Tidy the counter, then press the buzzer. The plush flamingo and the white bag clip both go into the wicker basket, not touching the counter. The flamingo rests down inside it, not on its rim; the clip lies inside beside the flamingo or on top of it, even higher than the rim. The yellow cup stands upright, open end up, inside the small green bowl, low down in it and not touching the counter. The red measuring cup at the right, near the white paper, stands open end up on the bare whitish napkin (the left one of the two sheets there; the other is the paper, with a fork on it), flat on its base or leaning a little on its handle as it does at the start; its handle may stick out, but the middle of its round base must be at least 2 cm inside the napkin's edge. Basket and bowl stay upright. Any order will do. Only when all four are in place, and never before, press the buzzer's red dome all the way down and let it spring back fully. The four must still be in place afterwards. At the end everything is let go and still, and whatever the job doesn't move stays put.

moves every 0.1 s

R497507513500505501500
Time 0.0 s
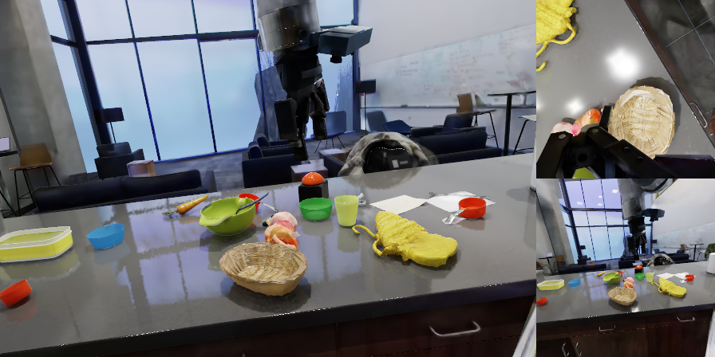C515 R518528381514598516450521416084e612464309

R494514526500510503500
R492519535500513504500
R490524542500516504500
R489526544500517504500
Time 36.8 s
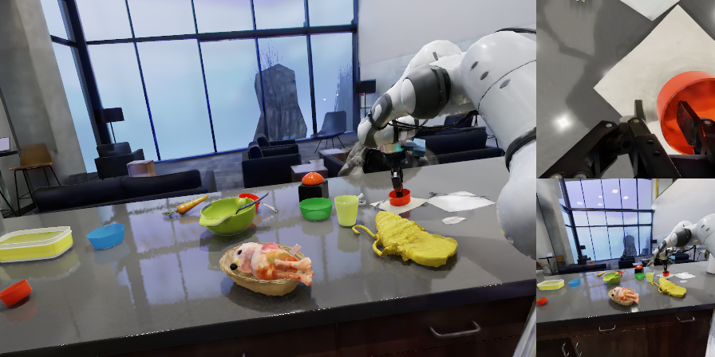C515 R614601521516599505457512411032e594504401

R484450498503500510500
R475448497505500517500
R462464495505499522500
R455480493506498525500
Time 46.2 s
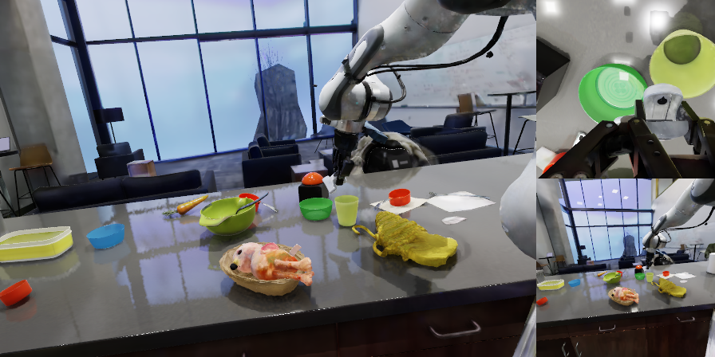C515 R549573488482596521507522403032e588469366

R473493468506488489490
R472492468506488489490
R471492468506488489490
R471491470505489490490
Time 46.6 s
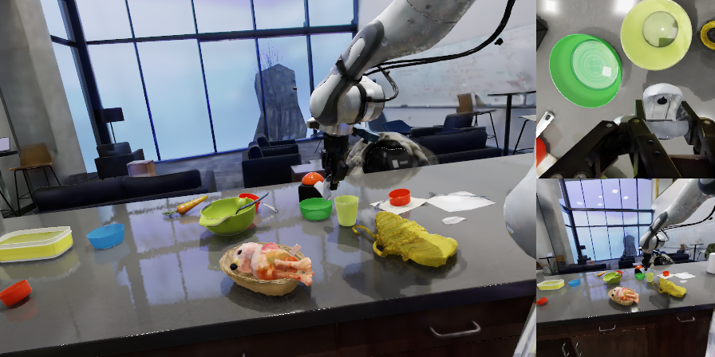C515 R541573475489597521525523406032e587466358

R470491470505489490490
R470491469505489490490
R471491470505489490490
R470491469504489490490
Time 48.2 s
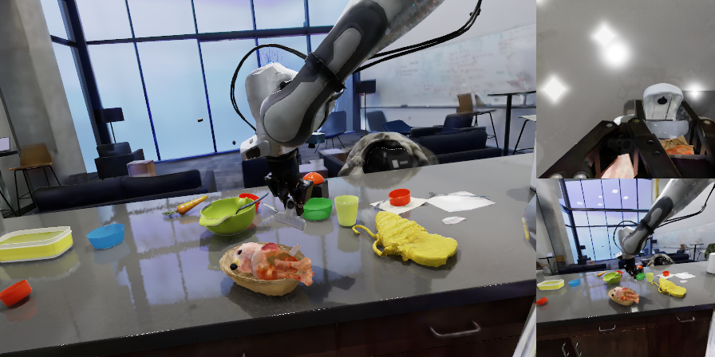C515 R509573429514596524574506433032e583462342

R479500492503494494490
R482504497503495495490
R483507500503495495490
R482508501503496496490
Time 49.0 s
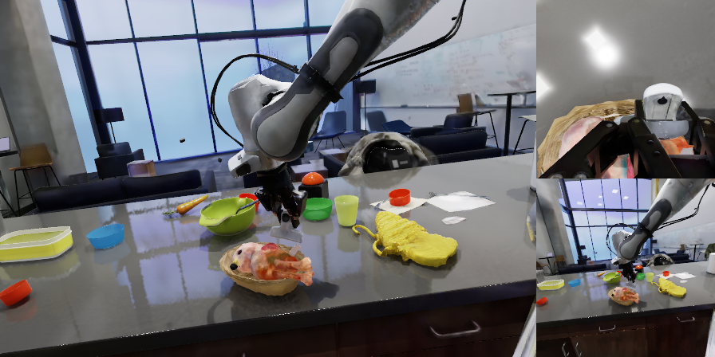C515 R506578423519595524580499440032e580462343

R482502504503498497490
R482500506503499498490
R483498508504499499490
R484496511504500500490
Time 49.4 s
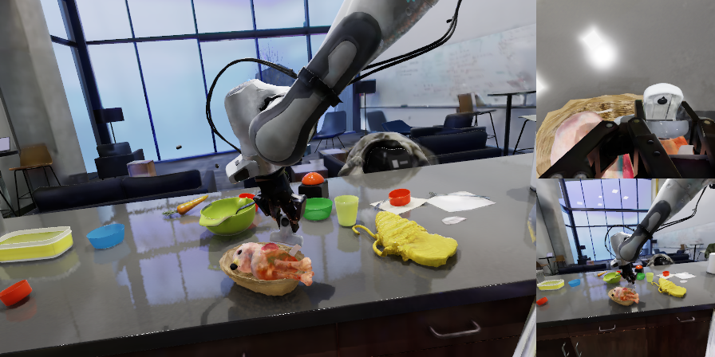C515 R505580421520595524582498442032e579463344

R484494511504501500490
R484494511504501500490
R484494511504501500490
R486495510
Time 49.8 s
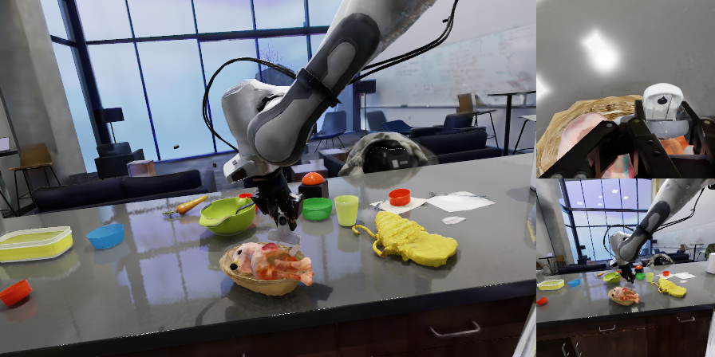C515 R503579423520594527581499442032e579463344

R489497507
R494499505
R498500502
hold
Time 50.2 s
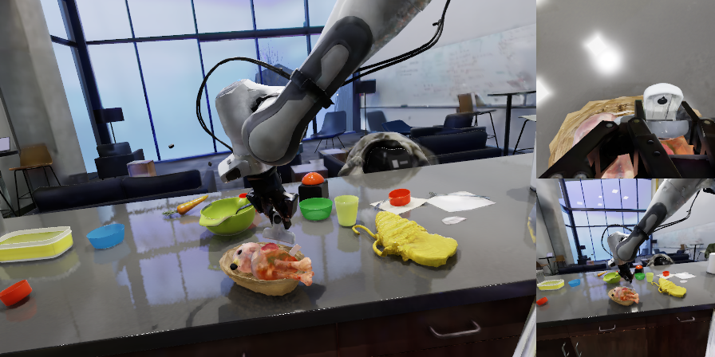C515 R501579424520594527581500441032e577464347

hold
R502499499
R502499499
R502499499
R502499499
R502499499
R502499499
R502499499
R501510498
R501519497
R500526496500499500490
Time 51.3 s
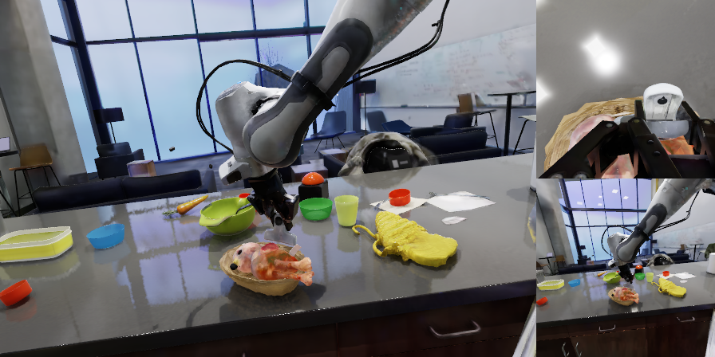C515 R502580424522594528581499441032e577464347

R497524497
R494524497
R493521498
R493520498
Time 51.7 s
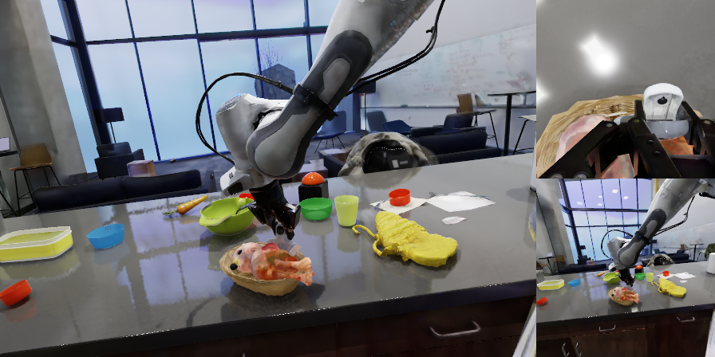C515 R502585423522593528581498442032e576465349

R493518498
R493517499
R493516499
R493516499
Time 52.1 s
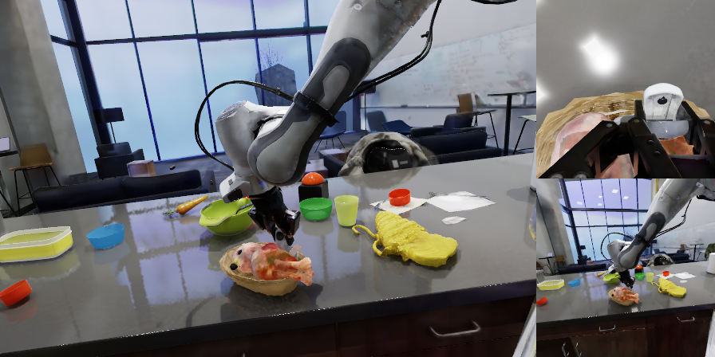C515 R501589422522593528581498442032e575466351

R494516499
R494513500
R495510500
R495508501
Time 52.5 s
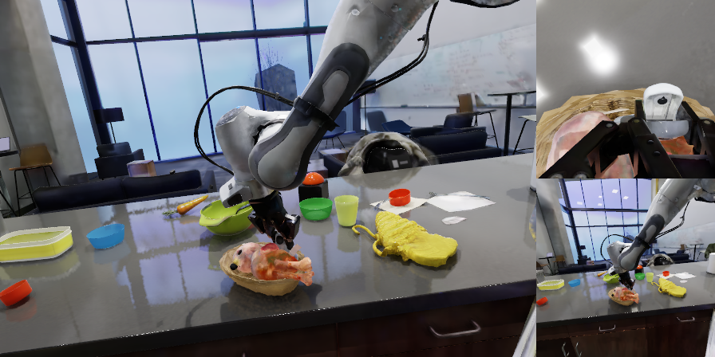C515 R501591421522593528581498442032e574466352

R495507501
R495506501
R495506501
R497506501
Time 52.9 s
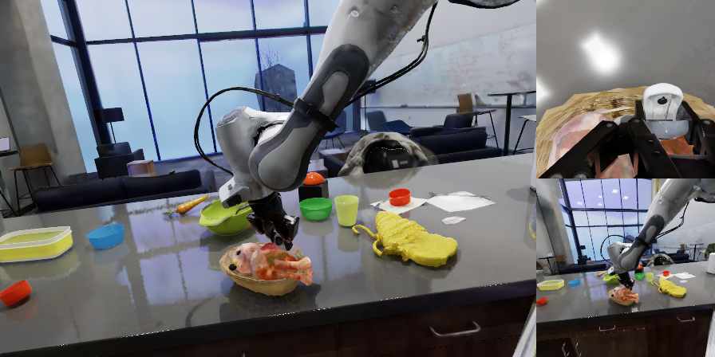C515 R500591421521594528582499442032e574466352

R498504501
R500503501
hold
hold
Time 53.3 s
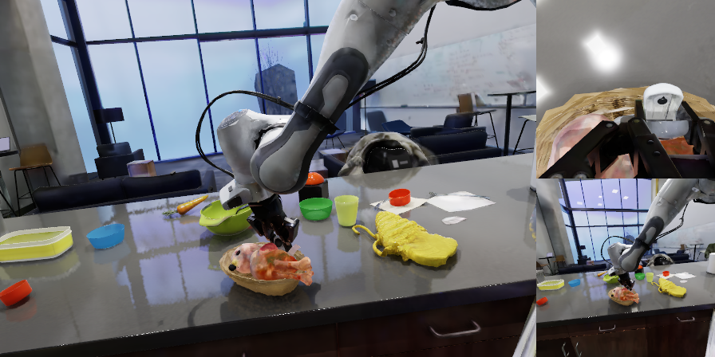C515 R500593422520594527582499442032e573467353

hold
hold
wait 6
R500499500500500500521
R500499500500500500521
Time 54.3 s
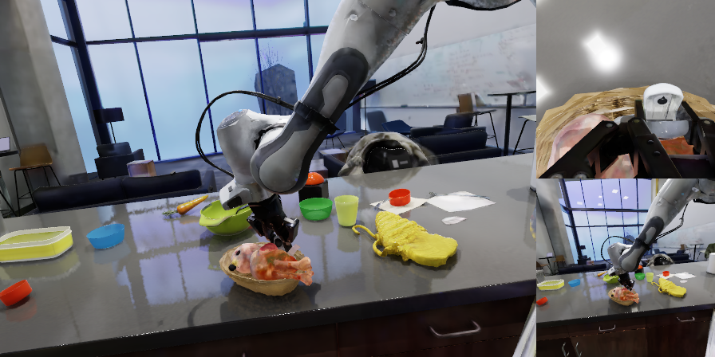C515 R500593422520594528582499442035e573467353

R500499500500500500521
R500499500500500500514
R500499500500500500505
hold
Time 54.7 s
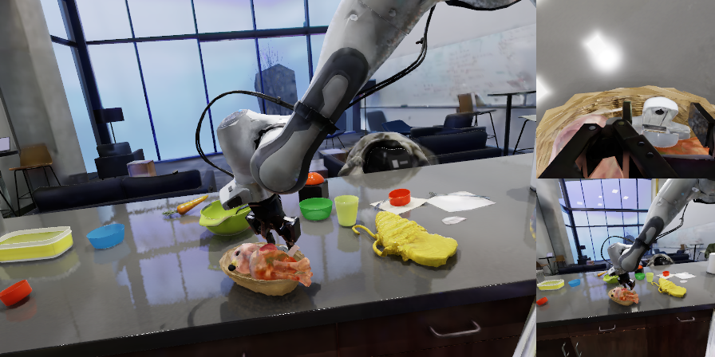C515 R500593422520594528582499442052e574466352

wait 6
R498478496500502501500
R496456493500504502500
R505450501499510505500
R514452509498515507500
